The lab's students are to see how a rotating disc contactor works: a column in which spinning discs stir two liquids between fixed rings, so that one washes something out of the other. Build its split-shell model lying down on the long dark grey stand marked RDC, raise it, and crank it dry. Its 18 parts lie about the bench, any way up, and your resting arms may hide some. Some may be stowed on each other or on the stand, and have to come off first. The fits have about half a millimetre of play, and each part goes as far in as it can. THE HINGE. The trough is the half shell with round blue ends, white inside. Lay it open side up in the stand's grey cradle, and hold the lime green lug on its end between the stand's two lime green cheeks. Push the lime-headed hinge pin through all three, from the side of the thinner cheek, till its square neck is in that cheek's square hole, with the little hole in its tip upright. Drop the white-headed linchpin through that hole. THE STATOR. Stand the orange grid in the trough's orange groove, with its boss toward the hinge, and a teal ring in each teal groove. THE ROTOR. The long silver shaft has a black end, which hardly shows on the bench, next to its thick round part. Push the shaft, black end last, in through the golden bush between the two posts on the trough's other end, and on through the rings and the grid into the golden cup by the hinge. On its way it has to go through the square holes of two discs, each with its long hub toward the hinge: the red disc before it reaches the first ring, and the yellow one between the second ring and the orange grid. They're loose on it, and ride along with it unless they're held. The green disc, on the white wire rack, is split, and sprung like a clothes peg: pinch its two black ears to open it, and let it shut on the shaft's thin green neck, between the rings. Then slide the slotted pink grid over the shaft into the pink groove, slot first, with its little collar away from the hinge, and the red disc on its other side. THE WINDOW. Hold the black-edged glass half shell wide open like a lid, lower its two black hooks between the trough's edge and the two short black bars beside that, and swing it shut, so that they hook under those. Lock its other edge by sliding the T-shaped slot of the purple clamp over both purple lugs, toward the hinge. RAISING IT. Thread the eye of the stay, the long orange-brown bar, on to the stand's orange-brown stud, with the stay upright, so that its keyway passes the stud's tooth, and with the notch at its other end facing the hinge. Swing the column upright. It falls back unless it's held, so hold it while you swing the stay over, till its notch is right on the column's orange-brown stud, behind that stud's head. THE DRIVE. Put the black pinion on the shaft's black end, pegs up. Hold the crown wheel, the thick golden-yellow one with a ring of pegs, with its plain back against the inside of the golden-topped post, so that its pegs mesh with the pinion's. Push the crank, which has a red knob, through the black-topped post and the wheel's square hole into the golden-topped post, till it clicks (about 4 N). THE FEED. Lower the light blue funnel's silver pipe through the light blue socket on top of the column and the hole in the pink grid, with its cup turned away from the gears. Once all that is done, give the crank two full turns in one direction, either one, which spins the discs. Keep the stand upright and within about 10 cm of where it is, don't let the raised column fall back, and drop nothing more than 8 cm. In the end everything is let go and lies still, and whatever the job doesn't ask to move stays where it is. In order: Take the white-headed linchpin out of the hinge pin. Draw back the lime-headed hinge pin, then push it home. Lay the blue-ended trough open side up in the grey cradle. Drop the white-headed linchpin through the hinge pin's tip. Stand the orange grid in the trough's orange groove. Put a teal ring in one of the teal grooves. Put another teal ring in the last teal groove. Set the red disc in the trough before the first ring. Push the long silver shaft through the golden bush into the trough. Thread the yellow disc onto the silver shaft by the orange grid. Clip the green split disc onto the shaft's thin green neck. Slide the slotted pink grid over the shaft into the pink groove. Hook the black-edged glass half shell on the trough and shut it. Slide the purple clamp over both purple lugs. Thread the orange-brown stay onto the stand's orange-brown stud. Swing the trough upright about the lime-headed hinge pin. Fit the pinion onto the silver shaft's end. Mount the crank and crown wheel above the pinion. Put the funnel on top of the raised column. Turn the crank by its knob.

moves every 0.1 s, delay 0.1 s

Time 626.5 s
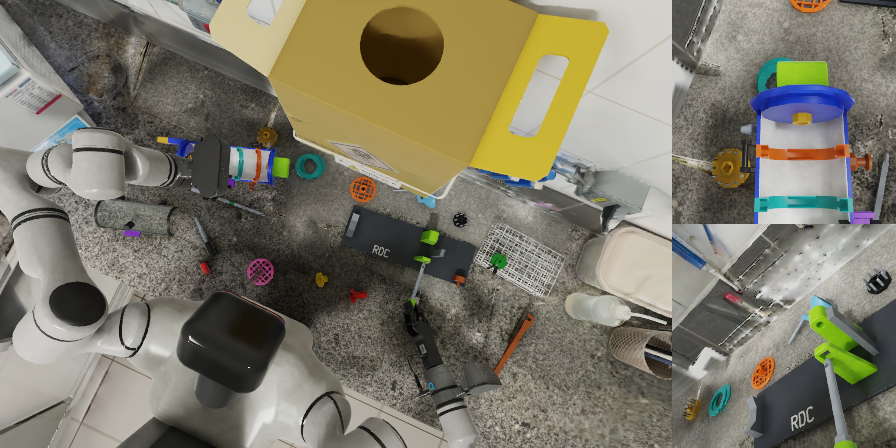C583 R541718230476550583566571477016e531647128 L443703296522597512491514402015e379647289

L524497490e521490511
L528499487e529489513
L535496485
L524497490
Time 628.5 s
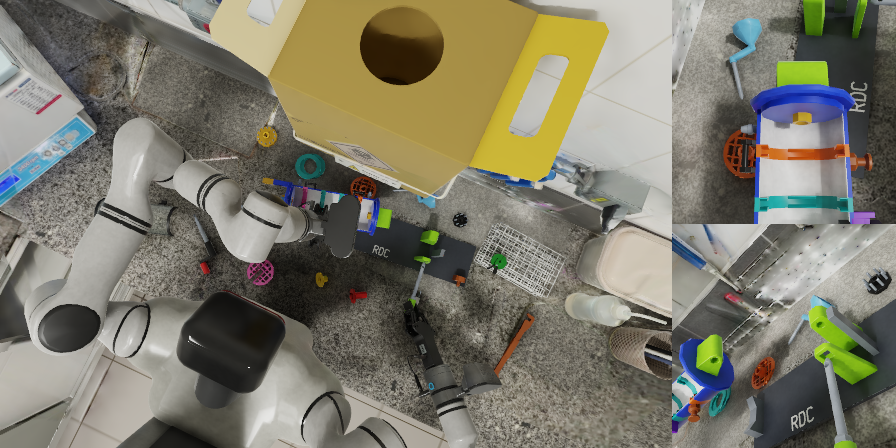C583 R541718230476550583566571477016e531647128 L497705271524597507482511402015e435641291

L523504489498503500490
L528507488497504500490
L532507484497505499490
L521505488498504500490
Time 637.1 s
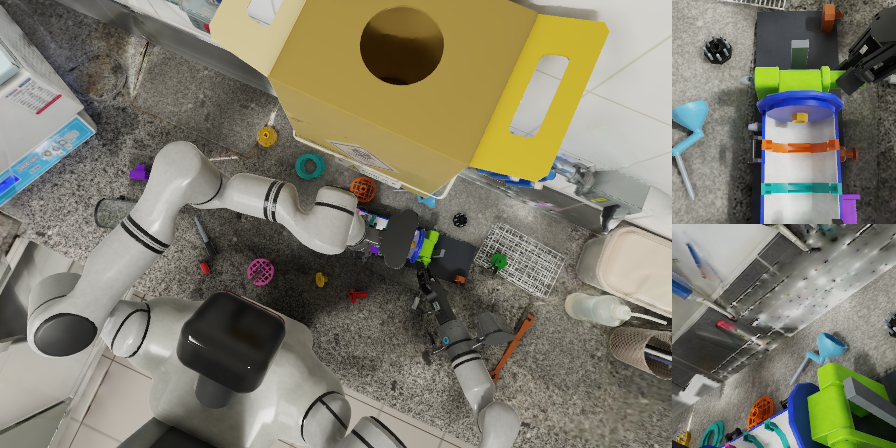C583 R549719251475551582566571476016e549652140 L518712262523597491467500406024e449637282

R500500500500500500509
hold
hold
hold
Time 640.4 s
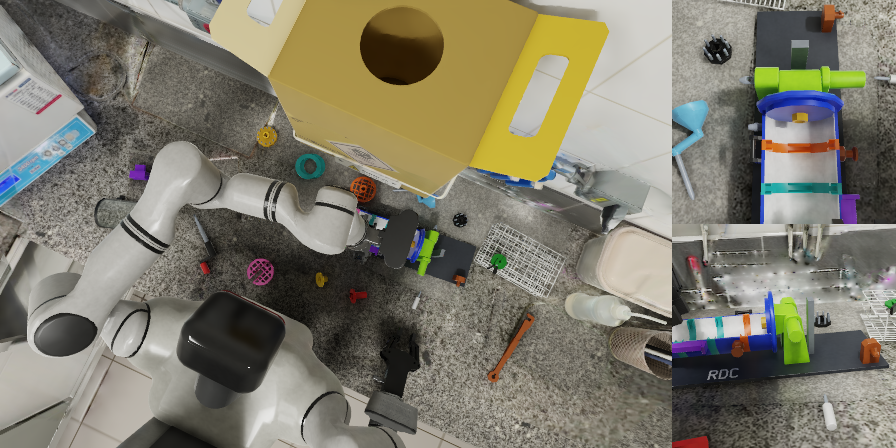C583 R541727212534550580592501460026e472652140 L518712262523597491467500406024e449637282

R499502500
hold
hold
hold
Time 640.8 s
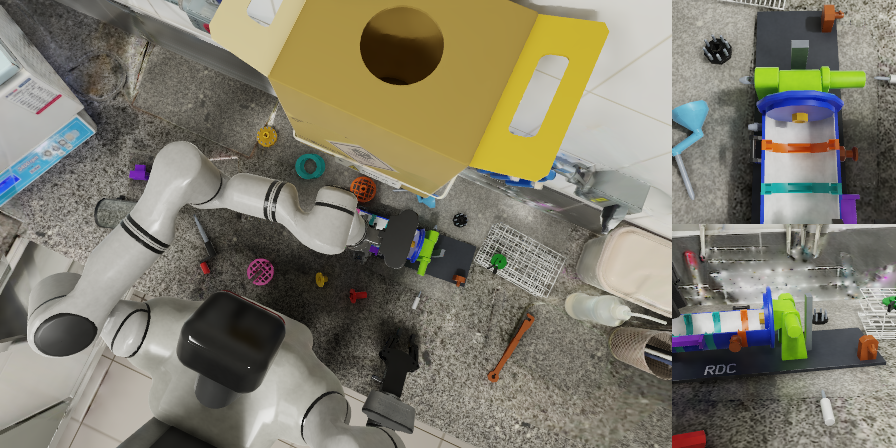C583 R541728212535550579591500459026e471652141 L518712262523597491467500406024e449637282

R504499513
R509499525
R507498519
R506502514
R506506515
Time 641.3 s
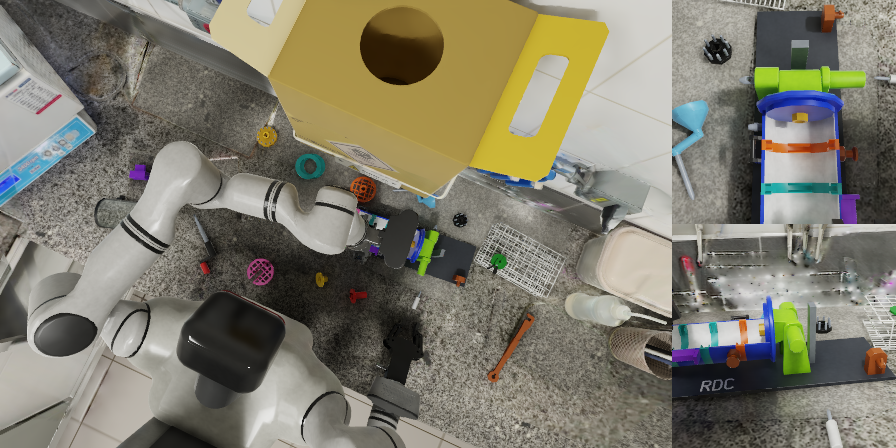C583 R544728219536550579591500459026e474654139 L518712262523597491467500406024e449637282

R506504518e517507491
R504502511e514502492
R502503508
R503505508
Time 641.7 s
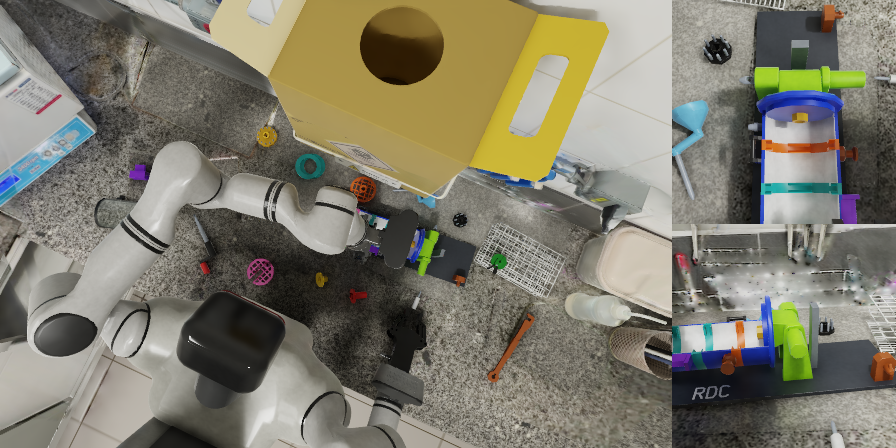C583 R546729224536550579591500459026e478656137 L518712262523597491467500406024e449637282

R503505508
R502504506
R501503504
R501503504
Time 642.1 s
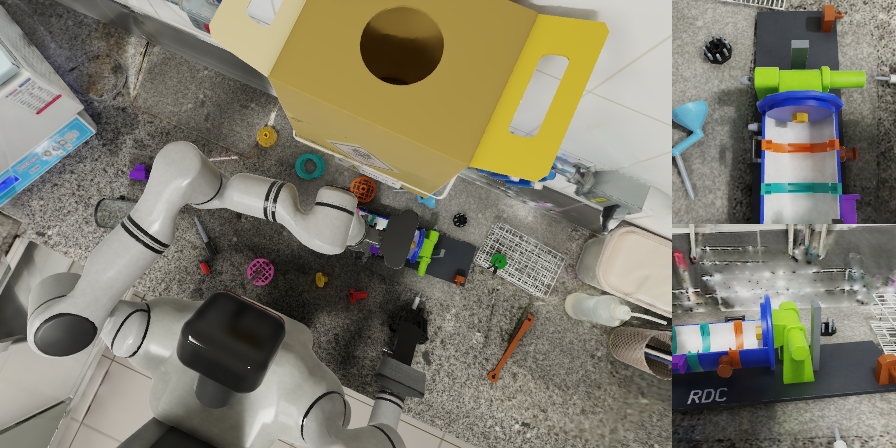C583 R547731227536550579591500459026e481658137 L518712262523597491467500406024e449637282

R501504504
R501504505
R501503505e509502496
R500502503e508500496
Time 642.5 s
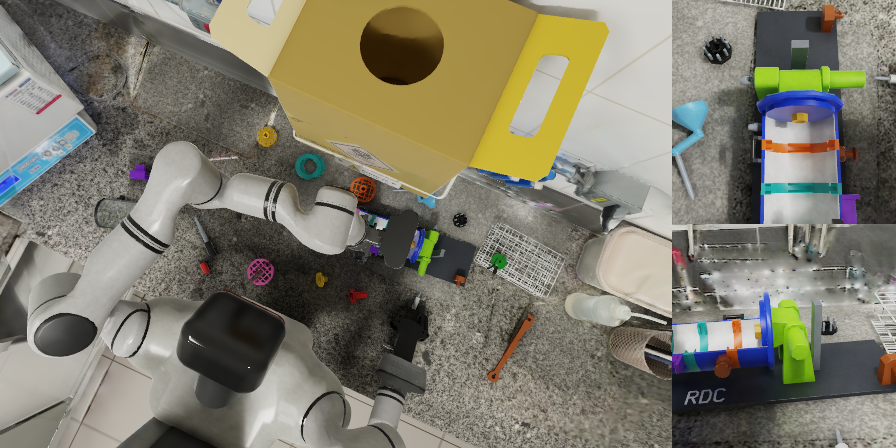C583 R548732228536550579591500459026e482659137 L518712262523597491467500406024e449637282

hold
hold
hold
hold
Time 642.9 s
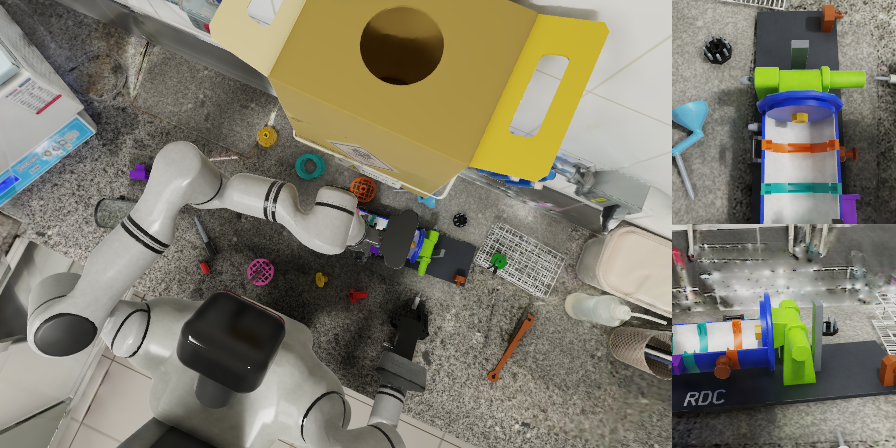C583 R548732229536550579591500459026e484659136 L518712262523597491467500406024e449637282

R500501500500500501474
R500500500500500501474
R500500500500500500486
R500500500500500500492
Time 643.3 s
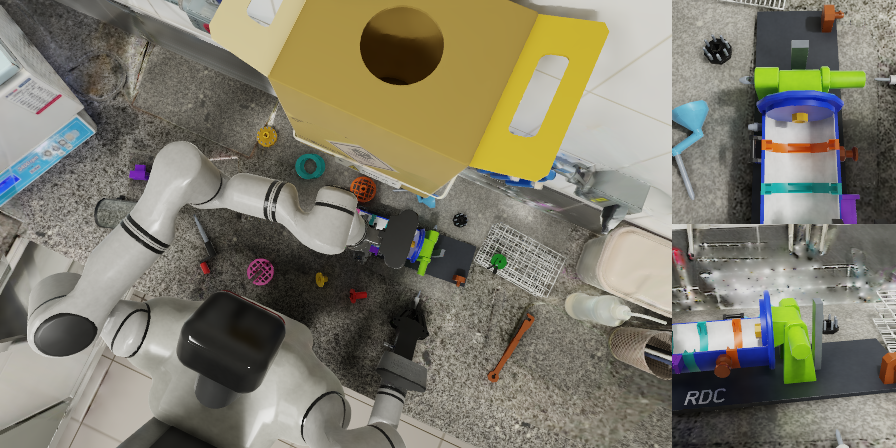C583 R548732229535550579591500459009e485659135 L518712262523597491467500406024e449637282

R500500500501501500492
R500500500500500500492
hold
hold
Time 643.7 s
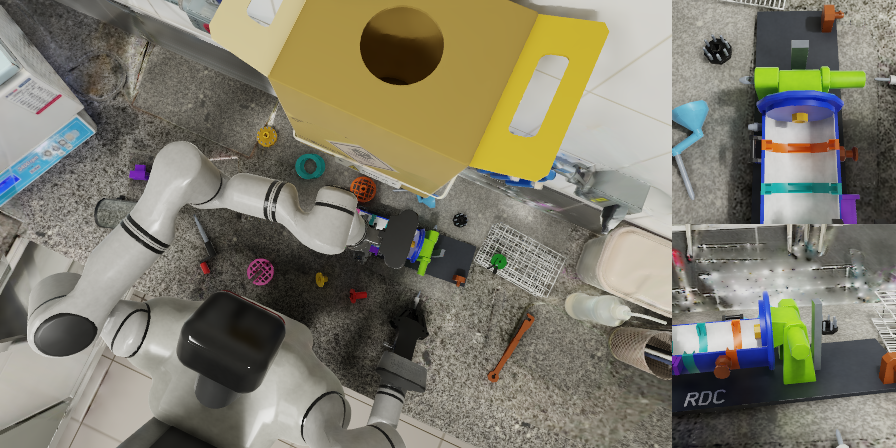C583 R548732229535550579591500459009e484659136 L518712262523597491467500406024e448637283

hold
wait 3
R500495500 L498495500503500492509
R500491500 L496490501505501484509
R500486499 L492486505504500481506
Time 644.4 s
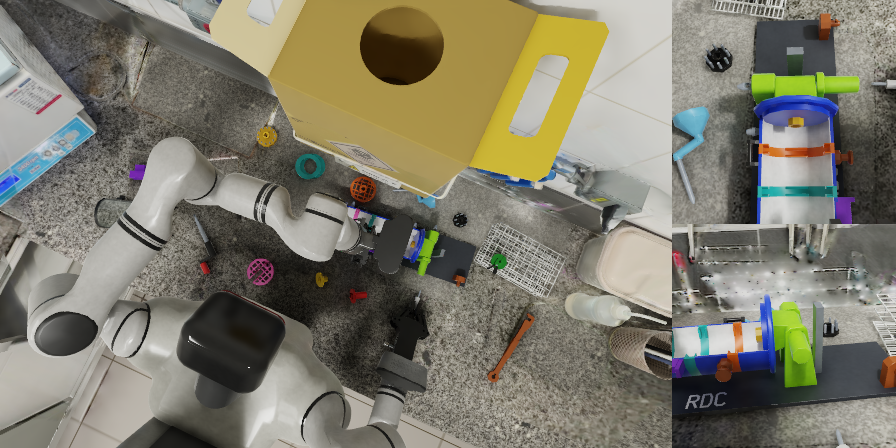C583 R548731229535550579591500459009e485658135 L518710260531595493466504406030e444639285

R500483499 L490484507503498481500
R497480491500505505492 L486483506500498481500
R495479484501510511492 L483483505497498481500
R497481487504509514492 L480482507495496482500
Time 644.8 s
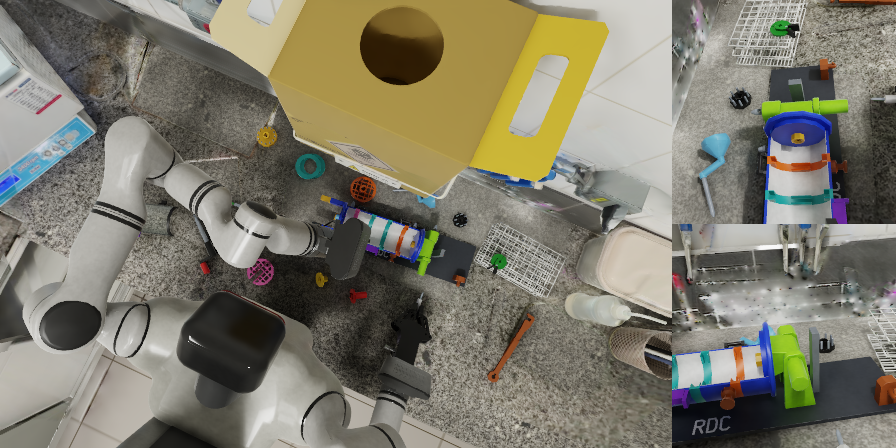C583 R547723228536550578589506455009e485651132 L513703260556583495469515406033e425645293

R498482494507505515492 L478482508493494483500
R500484499507502516492 L477484511489492487500
R500486502506499517492 L477487512486491490500e440522486
R500488505504497517492 L481492513486490492500e449522481
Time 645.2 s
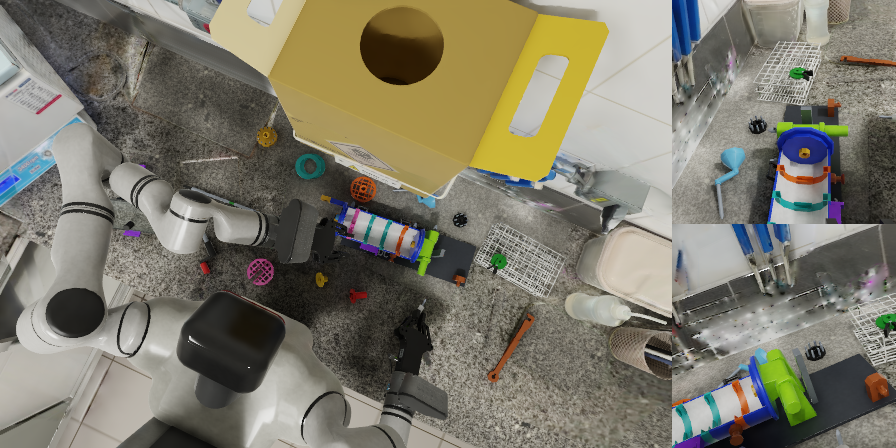C583 R547716226530551580581531450009e492642127 L505695262574567491480509402033e400654293

R500490506502496517492 L485497512485490493500
R500491506499495517492 L491500514486488495500
R500492505497495517492 L495504516486485497500
R500493505495495516492 L500506515488485500500
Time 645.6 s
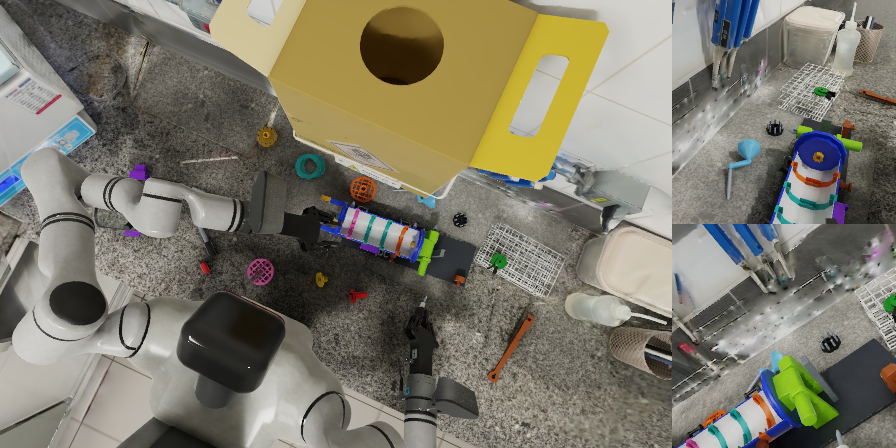C583 R547711228513555583571553453009e513633124 L500694268581558490496490401033e385662286

R501494505493496516492 L502508515489485503500
R502495505490497515492 L505509515492485505500
R502496505489498514492 L507510514493484505500
R501495506487499512492 L509510513495484504500e530518497
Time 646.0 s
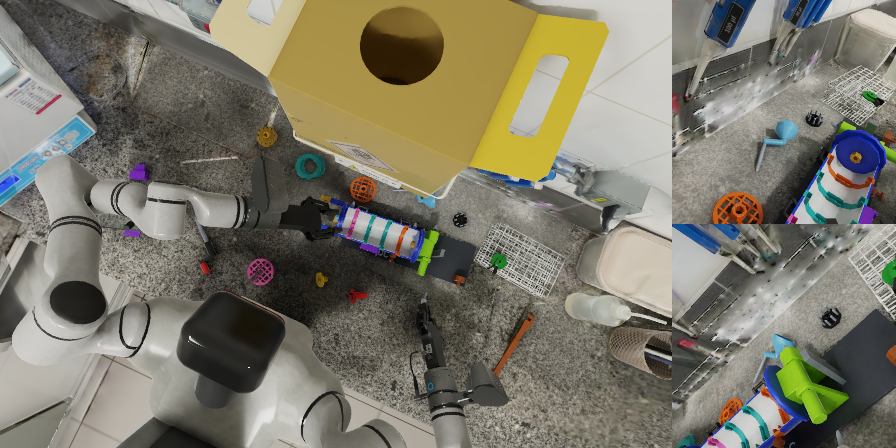C583 R547709230496564576557564449009e535619130 L501698275579561501521475405033e388667284

R502495506486501511492 L510512512496484503500
R501495507485502509492e530459546 L512512510498483501500
R502495507485503508492 L512512511500482499500
R502495508485504506492 L514512512498482499500
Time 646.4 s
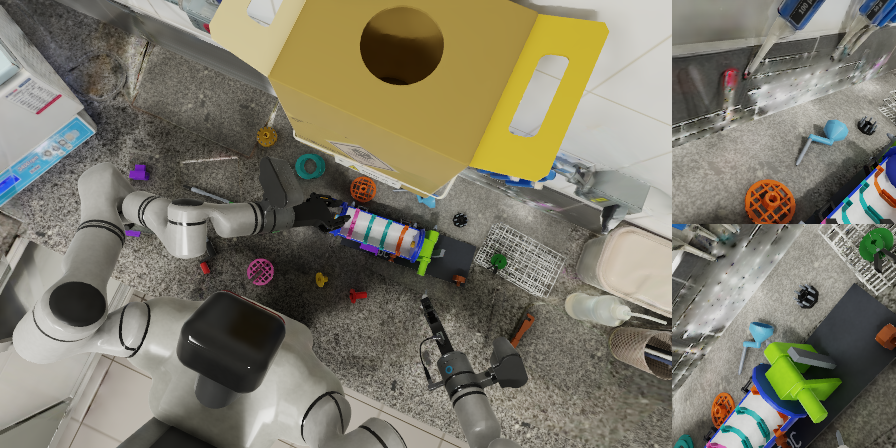C583 R547707233487577563542562433009e550602147 L505704281574565518545472416033e400675281

R504495508485507505492 L515515514496483501500
R505495510486508502492 L514516512494486506500
R506493513487510501492 L514515509491488509500
R506489521490510498492 L512512507494488510500
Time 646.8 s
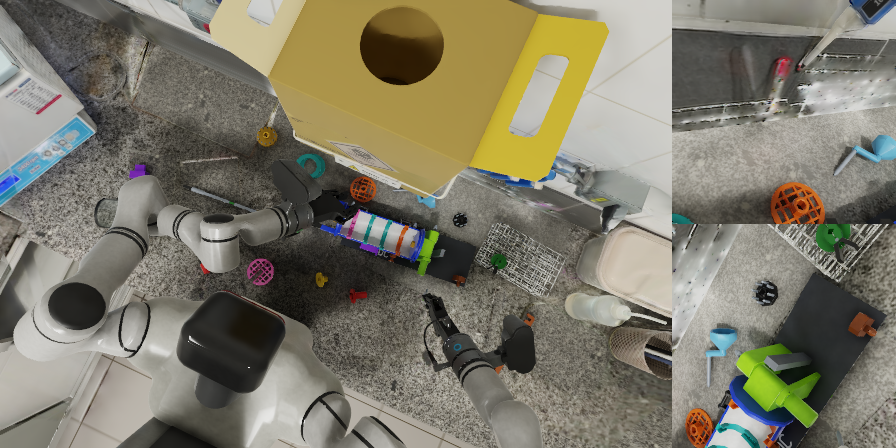C583 R548706234486587547524549416009e554591164 L509710288564571530566469432033e414679277

R508489523490512497492 L509510504498487512500e546474509
R511489527492516497492 L510509504500487512500e547469507
R514489532494520497492e523521513 L509507508502488512500
R515489536496520500492e525525516 L508509505500487512500
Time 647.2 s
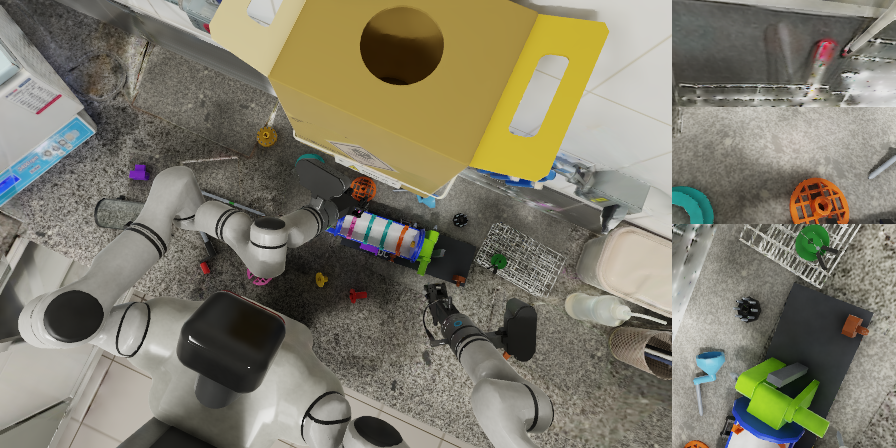C583 R549704240492592537507538408009e557593168 L513716292544581539583480449033e433670279

R512490537499518503492e524525519 L508509503499488513500
R505494533500514507492 L507509502498489514500e541464489
R503498527498513510492 L505508501497489514500e539459486
R502499527497512513492 L505500502499494507500
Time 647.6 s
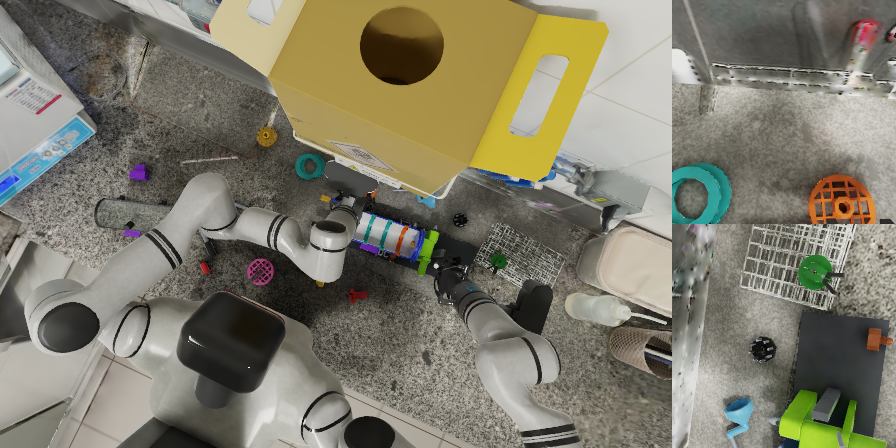C583 R555701253496593535479534408009e566602175 L514721294518589542594497466033e449660274

R500500526497511515492 L505497499
R499503524496510516492 L502500498
R499504522495509515492 Le499490506
R497503514497505510492 Le499488507
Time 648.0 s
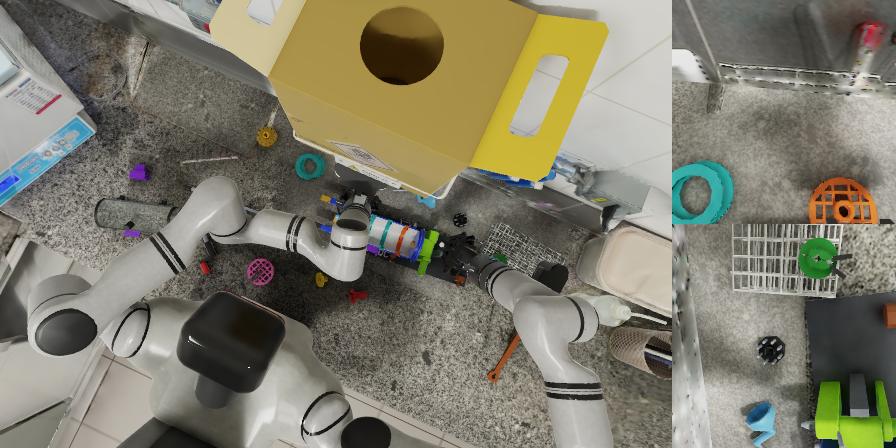C583 R557701263483593532458523412009e571612184 L515721294513590542595500469033e454654271

R497504512498503509492 L501497503
R500505511497505510492
R498505511497505510492
R497503508498502507492
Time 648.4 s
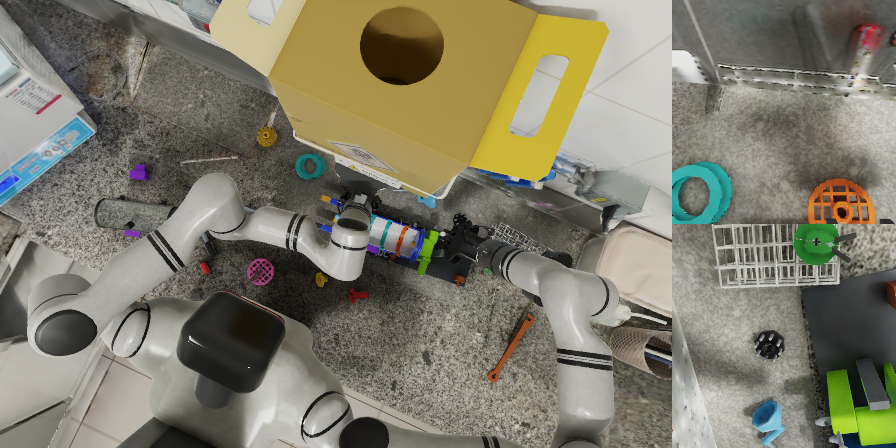C583 R557703268472591530449513415009e573619191 L515720294514590542595500469033e454652273

R498503506499502506492 Le500488506
R498504505499502506492 Le500487506
R499505504499501506492 L501498501
R498504504499501506492
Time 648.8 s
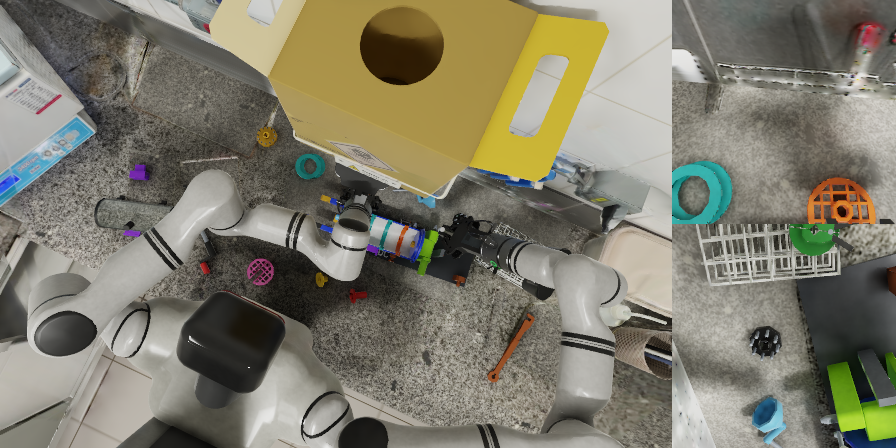C583 R557705270465589529446506416009e573624195 L516720294514590542595500469033e454649274

R498503503499502506492 L499501499
R498503503499501506492
R499503503500501504492 Le500489504
R498501502 Le500490504
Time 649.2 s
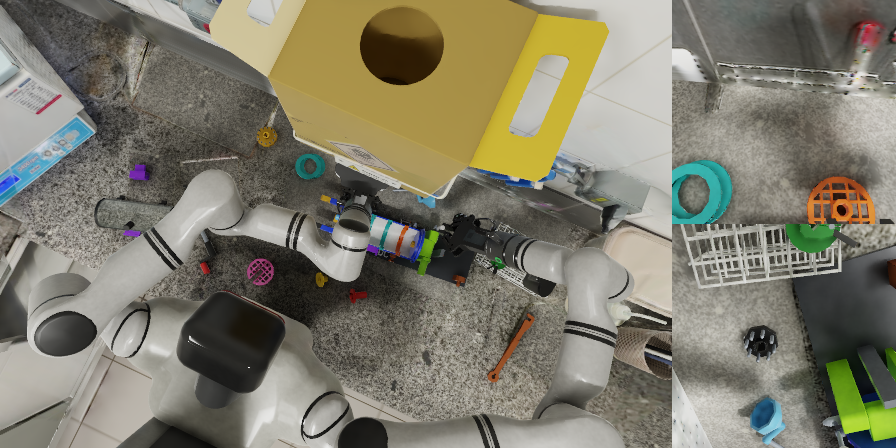C583 R557707271459587528444501417009e573627198 L515721294513590542595500469033e454649274

R499500501 L501498501
hold
L498502500
L498502500
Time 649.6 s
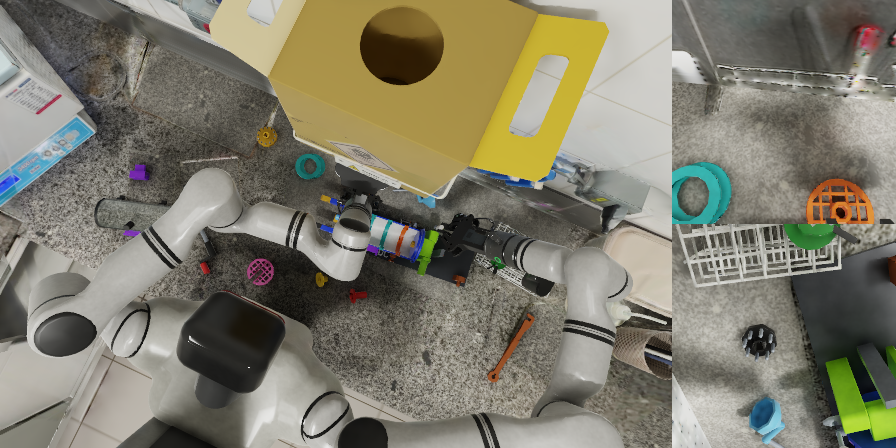C583 R557707271459586529444501417009e573628198 L516720294514590542595500469033e454647275

L500500500
hold
hold
hold
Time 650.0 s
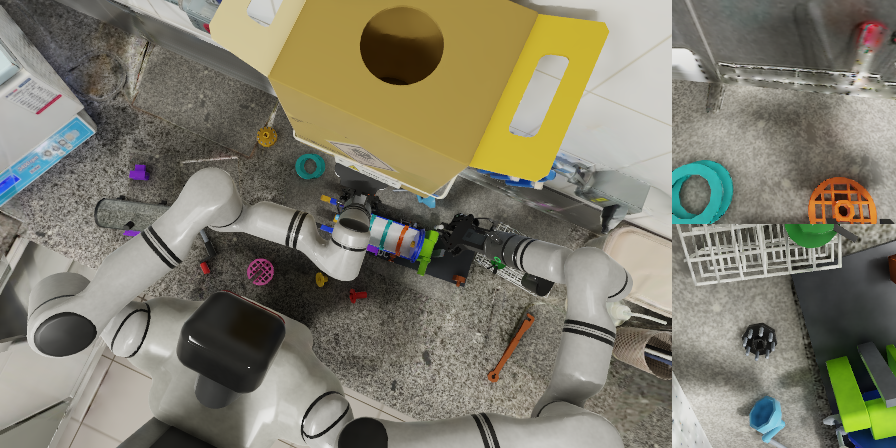C583 R557707271458586529444501417009e573628198 L515721294513590542595500469033e454647275

hold
R500502500
R500503501499500500492
R500505500
R501506500
R501507499
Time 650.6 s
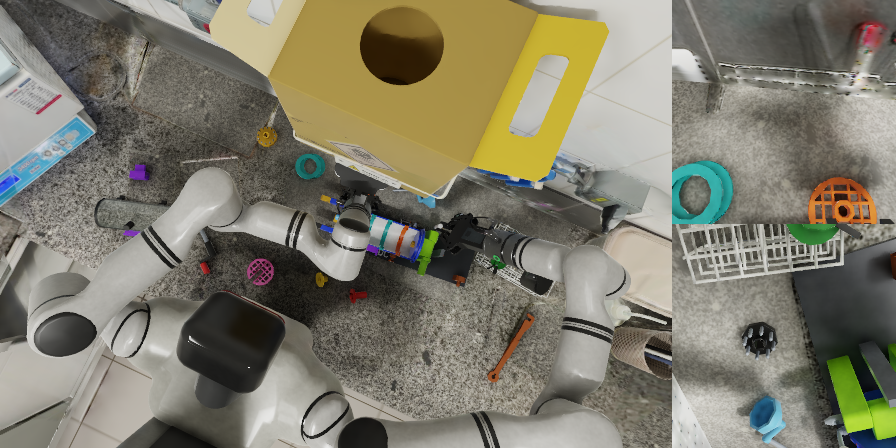C583 R557708272458586528444500417009e573629199 L515720294514590542595500469033e454646275

R501507499
R501507498
R501507498
R501508498
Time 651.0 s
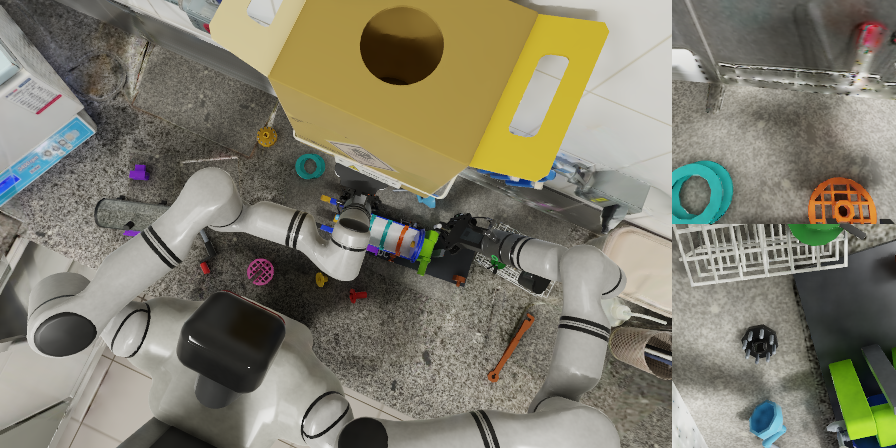C583 R556710272458586529444500417009e573630199 L515720294514590542595500469033e454646275

R502508498
R503506498
R503504498
R503503498
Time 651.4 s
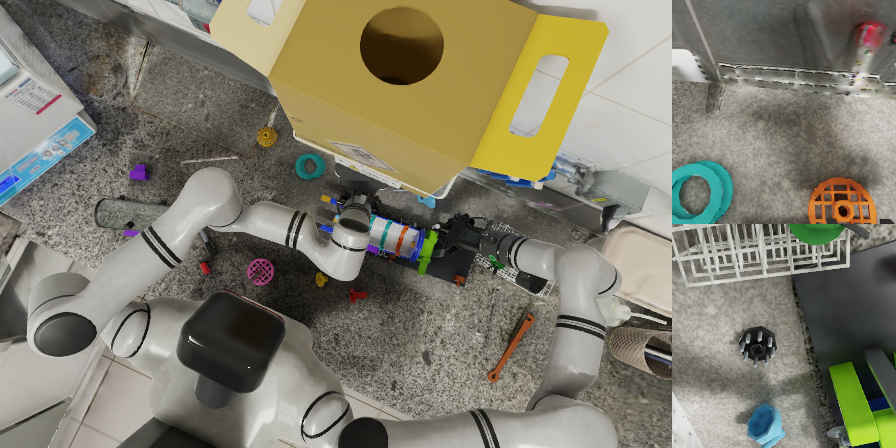C583 R556711272458586529444500417009e573631199 L515720294514590542595500469033e454646275

R503503498
R503502498
R503502498
R503502498
R503502498
R502502498
R502501499
R502501499
R502501499
R502501499
R502501499
R502501499
R502501499
R502501499
R502501499
R501499499
R500497499
R500494499
R500492500
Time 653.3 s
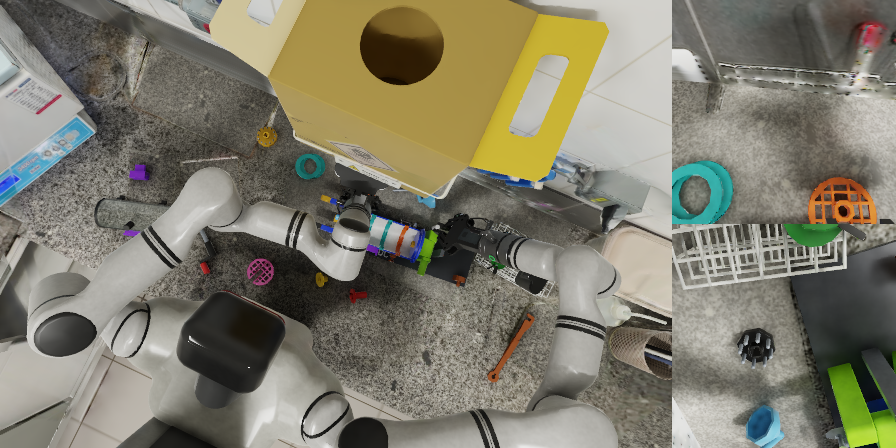C583 R556711271458586528444500417009e573631199 L515720294514590542595500469033e454646275

R501492501
R502492501
R502493501
R503494501
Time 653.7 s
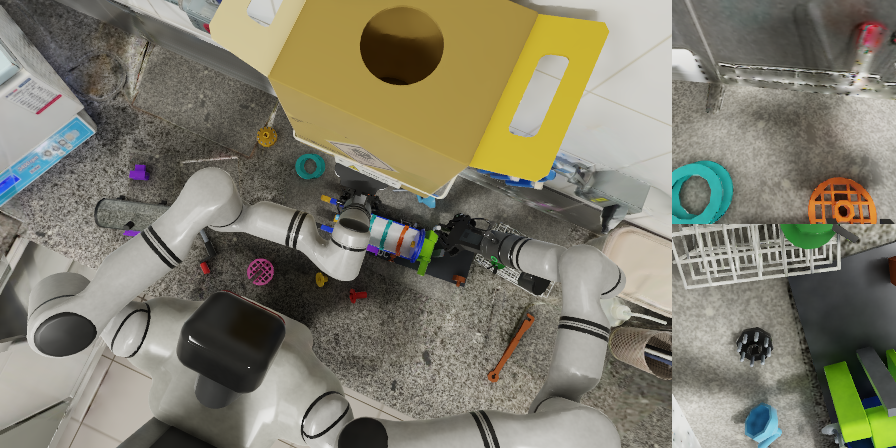C583 R556709271458587527444499417009e573629199 L515720294514590542595500469033e454646275

R502495502
R498496502
R494496503
R494496504
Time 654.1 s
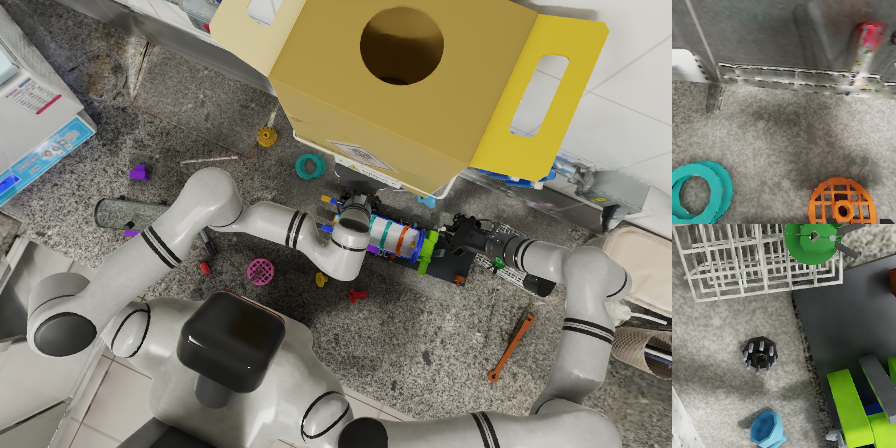C583 R559709270460587527444500417009e573629199 L515720294514590542595500469033e454646275

R494496504
R493496504
R494497503
R496498502
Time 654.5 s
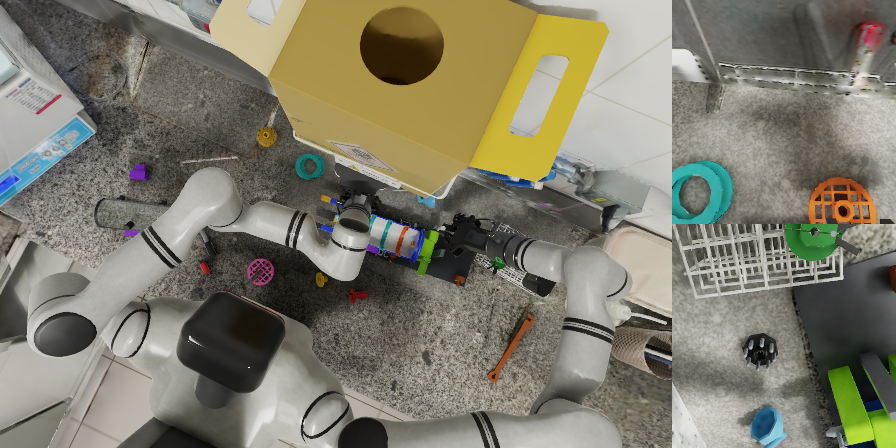C583 R558709271459587528444500417009e573629199 L515720294514590542595500469033e454646275

R497498501
R498499501
hold
hold
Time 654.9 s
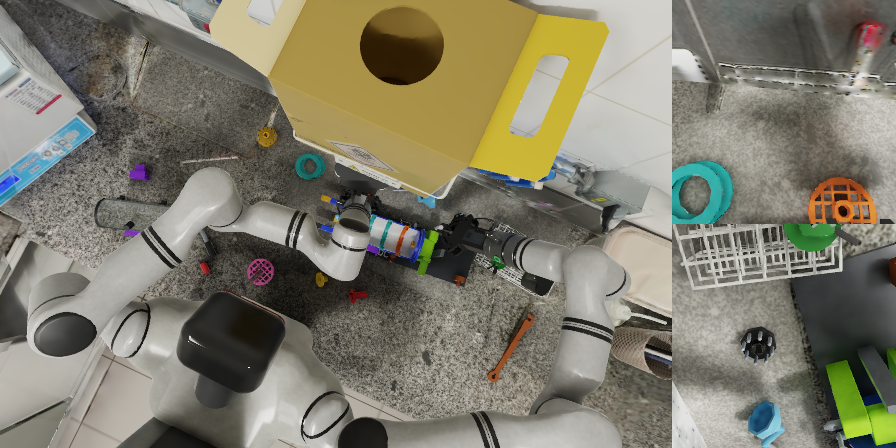C583 R557708271458587528444500417009e573629199 L515720294514590542595500469033e454646275

hold
R501500500
hold
R501502500
R501504500
R500505500
R501506499
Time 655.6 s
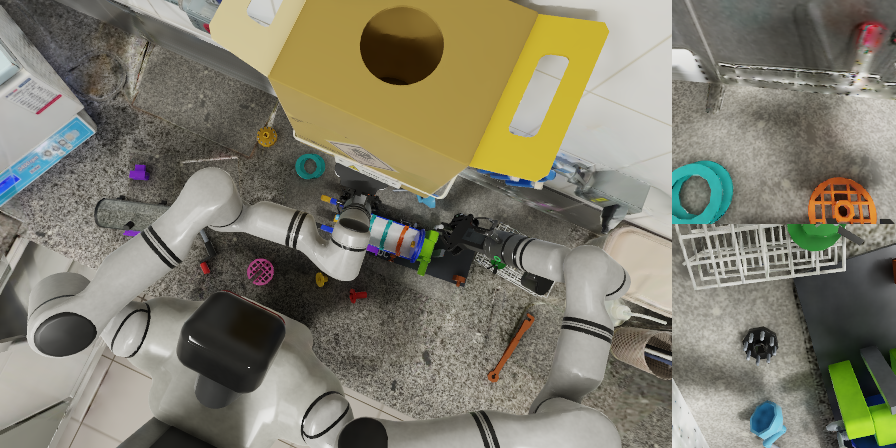C583 R557709271458586528444500417009e573629199 L515720294514590542595500469033e454646275

R501506498
R501507498
R502508497
R502508496
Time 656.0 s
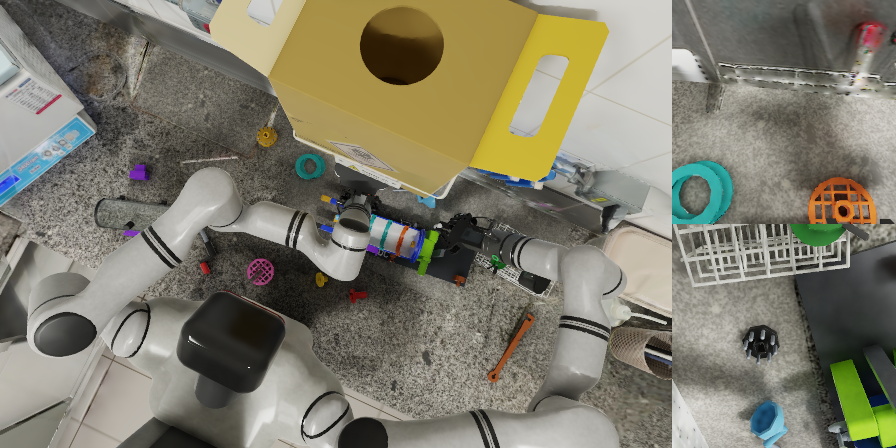C583 R557710272458586529444500417009e573630199 L515720294514590542595500469033e454646275

R503508496
R503509496
R504507496
R504504497
